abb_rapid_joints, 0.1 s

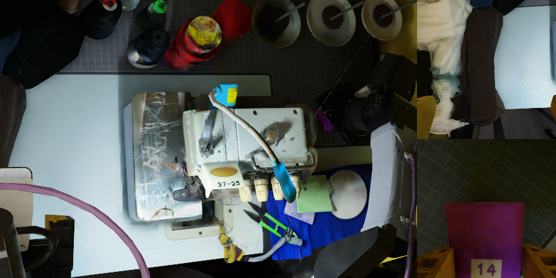R joints -26 136 117 -57 7 26, 458 -403 46, 16 -22 -96, -79 -61 1, 47. L joints 13 77 97 -82 6 10, 278 205 301, 46 0 -89, 2 -100 1, 93. Camera 306 215 951, 10 -36 -93, -2 -93 36
T_ROB_R: MoveAbsJ [-26.0,136.4,117.4,-57.3,7.3,25.6], vmax, fine, tool0;
T_ROB_R: g_MoveTo 46.5;
T_ROB_L: MoveAbsJ [13.0,77.3,96.5,-82.3,6.2,10.3], vmax, fine, tool0;
T_ROB_L: g_MoveTo 93.0;

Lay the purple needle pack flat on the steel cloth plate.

T_ROB_R: MoveAbsJ [-29.6,126.0,104.6,-53.2,4.5,17.0], vmax, fine, tool0;
T_ROB_R: g_MoveTo 42.3;
